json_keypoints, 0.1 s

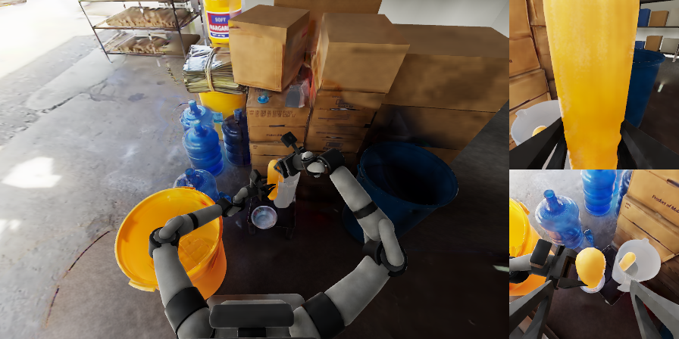R 510 -130 776, 58 48 -66, 63 -78 0, 80. L 545 -98 619, 45 -89 0, -89 -45 1, 42. Camera -94 -10 1414, 67 -1 -74, -3 -100 -1
{"right": {"points": [439.5, -186.7, 855.0, 477.8, -90.8, 776.0, 541.2, -168.7, 776.0]}, "left": {"points": [491.2, 8.6, 619.0, 517.9, -112.4, 618.8, 572.9, -84.5, 618.4]}}

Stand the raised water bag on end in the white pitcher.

{"right": {"points": [467.4, -161.5, 833.2, 502.2, -68.8, 748.6, 566.0, -147.6, 749.2]}, "left": {"points": [491.2, 8.6, 619.1, 536.5, -103.0, 618.8, 554.3, -93.9, 618.7]}}
